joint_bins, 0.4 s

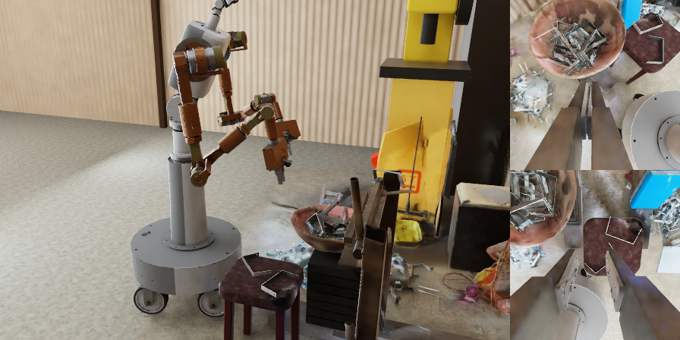R joints 122 -97 -80 -124 -8 119 18, 466 -314 794, 21 -6 -98, -26 -96 0, 20. L joints 56 97 -51 -111 -4 82 -2, 494 78 781, 32 -48 -82, -84 -55 -1, 0. Base. Head 0 60. Camera 493 -2018 1456, -7 94 -34, 100 8 0

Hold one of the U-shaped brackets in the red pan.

128 128 128 128 128 128 128 62 128 128 128 128 128 128 128 0 144 131 130 128 128
